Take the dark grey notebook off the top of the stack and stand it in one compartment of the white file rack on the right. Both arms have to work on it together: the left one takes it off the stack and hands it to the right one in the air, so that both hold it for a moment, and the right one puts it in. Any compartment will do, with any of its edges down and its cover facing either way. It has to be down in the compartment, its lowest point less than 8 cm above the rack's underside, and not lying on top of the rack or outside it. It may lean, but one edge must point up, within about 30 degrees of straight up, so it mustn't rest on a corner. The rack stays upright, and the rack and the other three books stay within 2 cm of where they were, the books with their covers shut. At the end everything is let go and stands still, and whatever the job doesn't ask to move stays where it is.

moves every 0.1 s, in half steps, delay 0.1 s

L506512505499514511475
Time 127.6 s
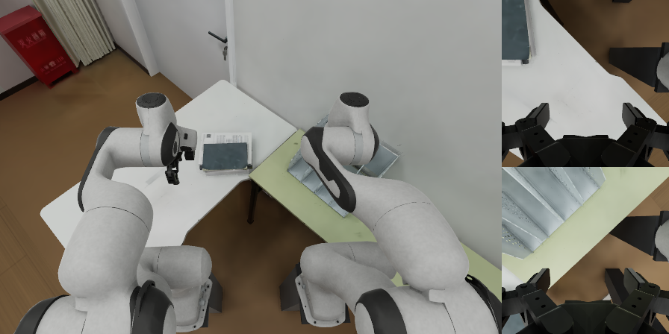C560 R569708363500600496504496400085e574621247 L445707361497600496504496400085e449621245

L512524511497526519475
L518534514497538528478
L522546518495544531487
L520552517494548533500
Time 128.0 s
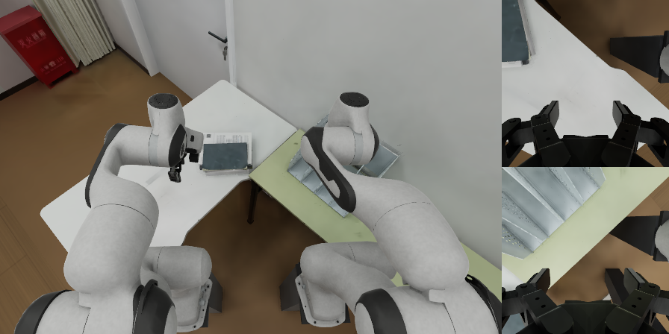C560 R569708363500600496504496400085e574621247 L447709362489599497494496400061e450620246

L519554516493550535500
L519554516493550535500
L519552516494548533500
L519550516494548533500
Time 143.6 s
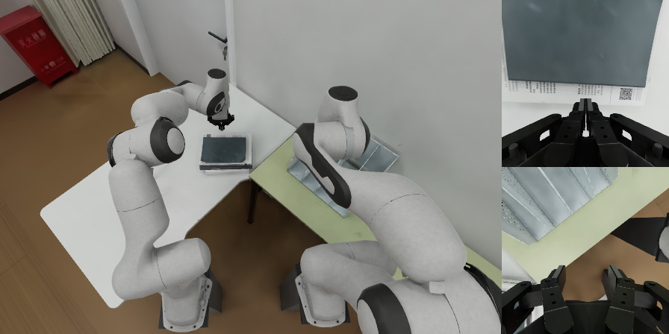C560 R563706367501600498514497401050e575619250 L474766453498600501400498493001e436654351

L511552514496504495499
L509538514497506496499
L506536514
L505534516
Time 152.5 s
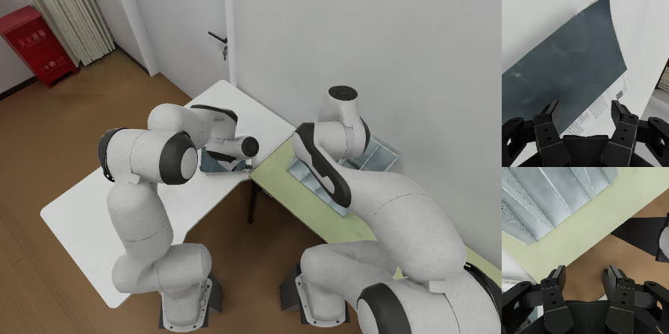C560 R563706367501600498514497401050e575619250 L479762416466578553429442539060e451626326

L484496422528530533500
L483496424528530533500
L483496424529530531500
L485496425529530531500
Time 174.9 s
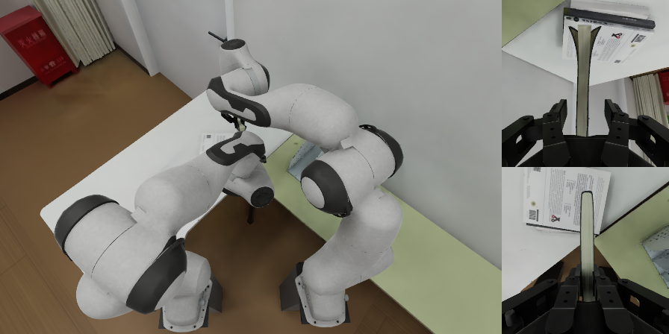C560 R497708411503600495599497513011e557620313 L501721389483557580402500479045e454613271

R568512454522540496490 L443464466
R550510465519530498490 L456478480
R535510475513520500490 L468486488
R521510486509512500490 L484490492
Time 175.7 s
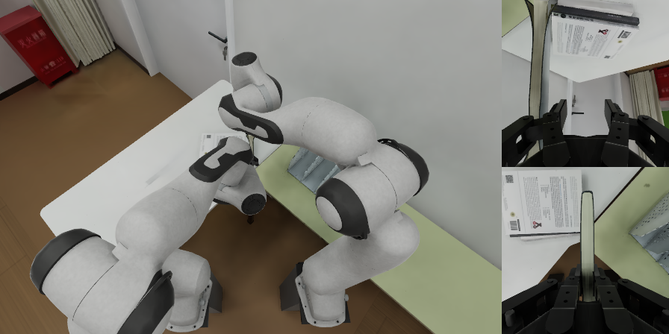C560 R507709405506600503600494495011e562615302 L493717385482556581402500478045e450615259

R504504502 L496494498
L498496499
hold
hold
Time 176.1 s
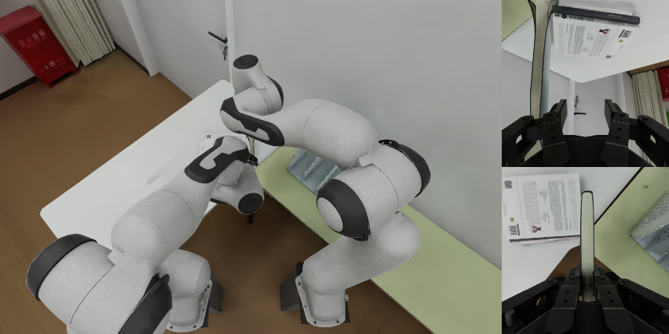C560 R507710405505600506600495493011e562615301 L493715384484556581402500480045e449616257

hold
hold
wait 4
R518502491503510499490 L472502501
R539504482508518497490 L442502504
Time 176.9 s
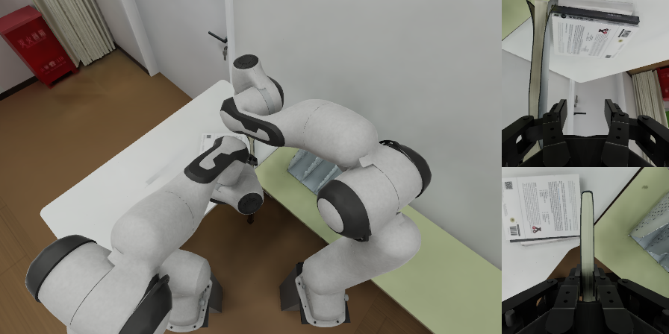C560 R507709405506600506600495492011e563615300 L493716384484556581402500480045e449616257

R553506476511524497490 L419502504
R565504466513528496490 L403496504
R568502460515530497490 L399494500
R566502460515530497490 L404492498
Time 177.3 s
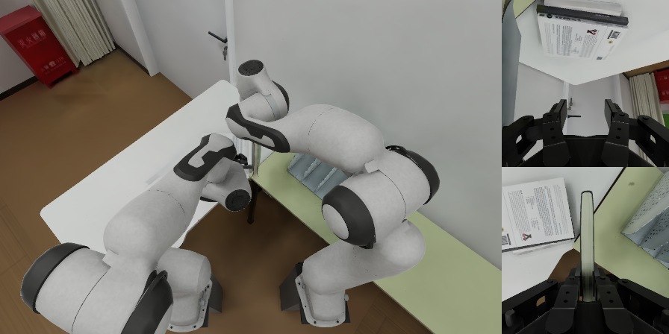C560 R514711403509599509598493481011e565614296 L482717386483558580402499479045e449616256

R571502453519534498490 L435492496
R577504447520540497490 L464492495
R581504443522542496490 L489492495505502498500
R582504436523544494490 L499494497
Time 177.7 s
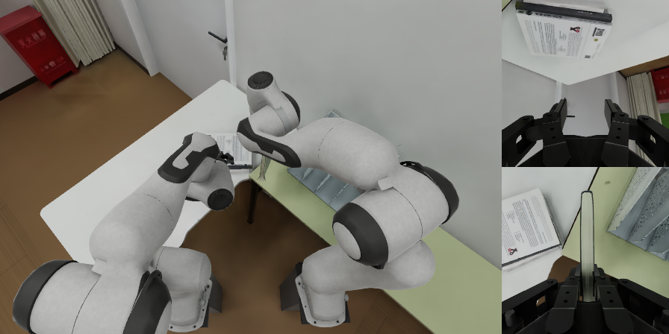C560 R524712398513598515593494463011e568613287 L472716386483558580402499480045e448617252

R559502451518532496490 L499496497
R552500452517530498490
R544500458517528498490 Le509502496
R542500461517526498490 Le511502497
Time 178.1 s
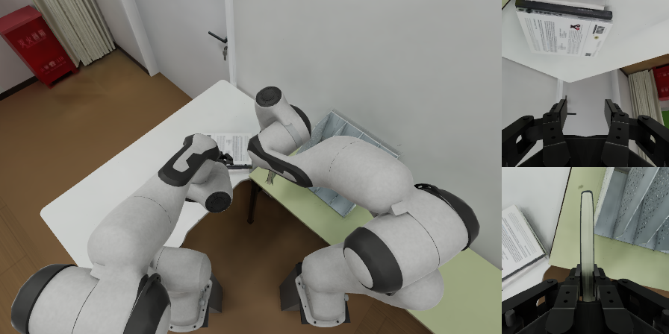C560 R534713391519596521584495445011e571613275 L472716385484556581402500480045e448618251

R533500472513520497490
R527498473512516499490
R523498478510516498490
R521498481510514498490
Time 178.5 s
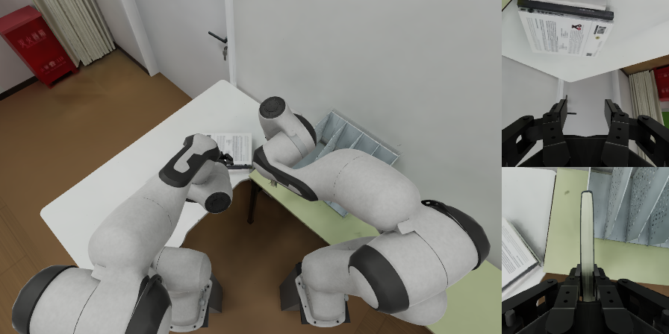C560 R538713387522595523578497438011e572614270 L472716385484556581402500480045e448618251

R520498483508514497490
R517496484508512497490
R516496486508512497490
R516496486508510497490
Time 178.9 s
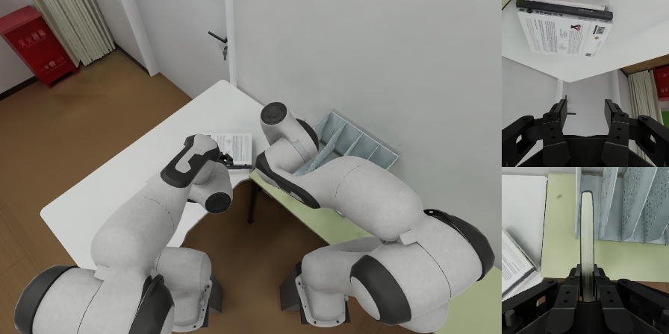C560 R541714384524594525574498433011e572614266 L472716385484556581402500480045e449618251

R515496488508510497490 Le512500499
R511496492505506498490 Le512500499
R506494496504504500490 L501498503
R503494499 L501496503
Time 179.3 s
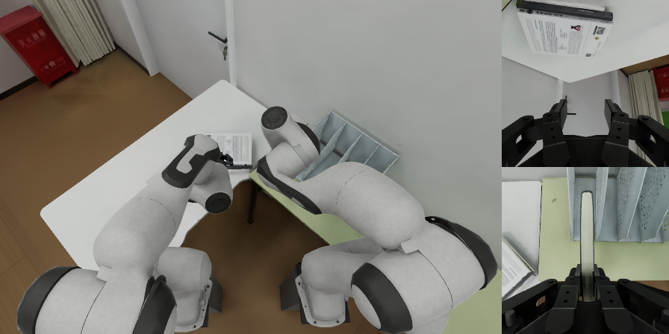C560 R543714382526593526571499430011e572615263 L472716385484556581402500480045e450618251

R502494501 L503496504
R501496503 L503498504
hold
hold
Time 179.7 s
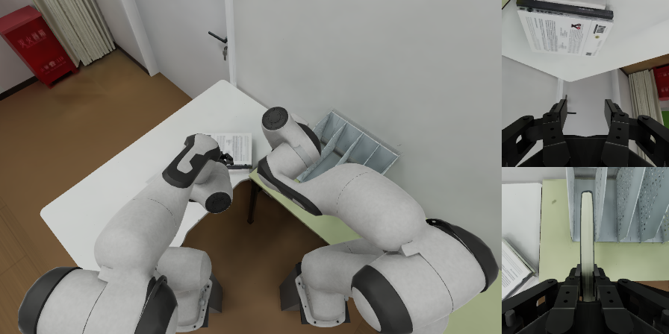C560 R543713382526593526571500430011e572615262 L472715385484556581402500480045e450618250

hold
hold
hold
R519512519
R539524538
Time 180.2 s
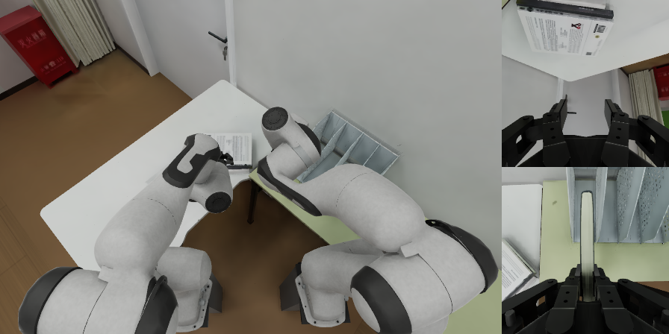C560 R543713383526593527571501429011e572615262 L472715385484556581402500480045e450618250

R557534556
R549534550
R548540556
R549542561494496499490
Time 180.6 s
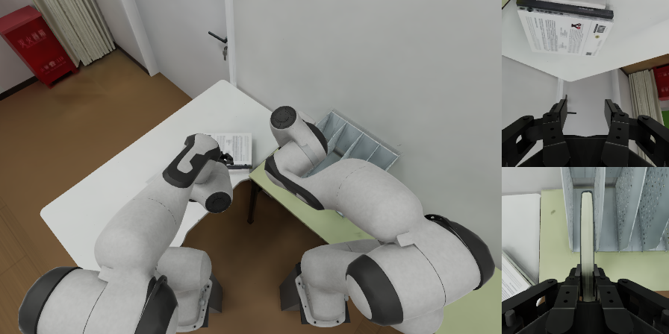C560 R550716388527592528569502428011e571614266 L472716385484556581402500480045e450618250

R554544570496494500490
R544534563494494499490
R547536567494494499490
R548536572494494499490
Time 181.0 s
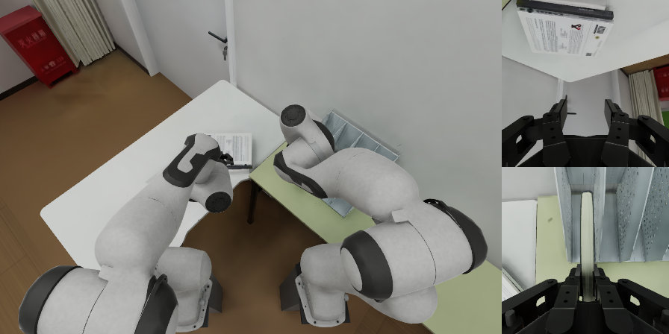C560 R559722395527592528569502428011e570613275 L472716385484556581402500480045e450618251

R555540580496494498490
R546534568496494500490
R549538570494496499490
R552542574494496499490
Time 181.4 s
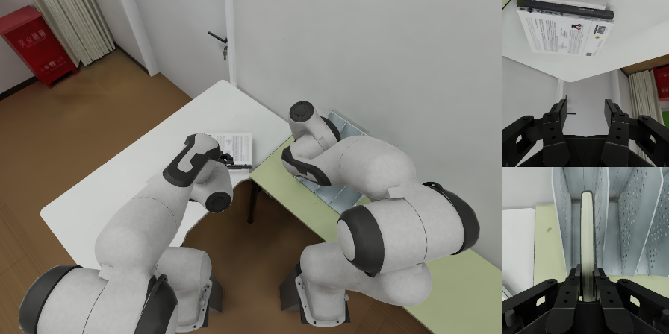C560 R565725402527592529569503428011e570612283 L472716386484556581402500480045e450618251

R556542578495494497490
R549538570495494497490
R542544562495494497490
R533546553496494498490
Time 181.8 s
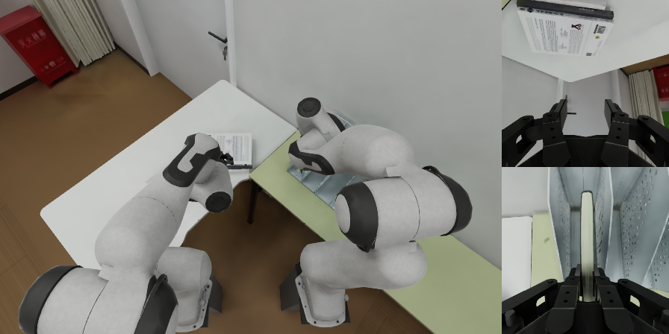C560 R572730409527592528569502428011e571613292 L472716386484556581402500480045e450618251

R525546547496494498490
R524542541
R520538535
R518534531
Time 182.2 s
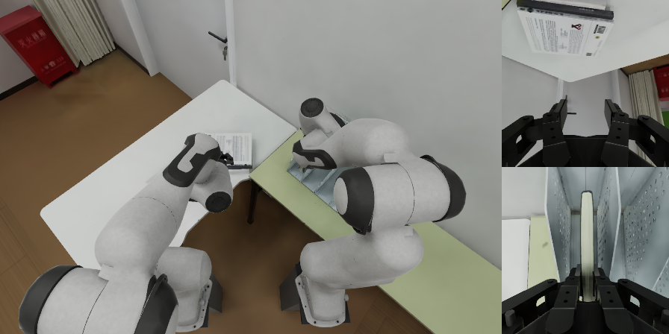C560 R575735413526592528570502429011e572614299 L472716386484556581402500480045e450618251

R515532528
R514530525
R512530524
R512530524
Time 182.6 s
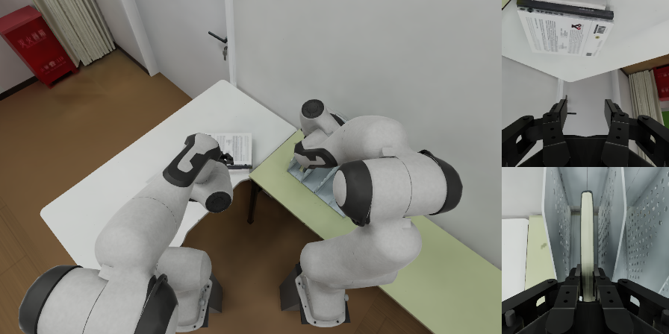C560 R576738415526592528571501430011e572615303 L472716386484556581402500480045e450618251

R511524522
R511520522
R510514521
R511512519
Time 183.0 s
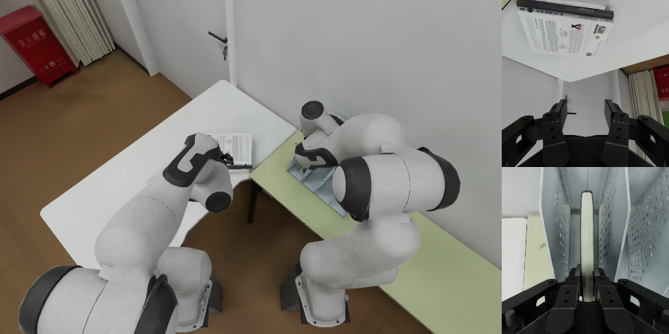C560 R576740415526592528571501430011e573615304 L472716386484556581402500480045e450618251

R511510519
R509510518
R508510515
R505510512
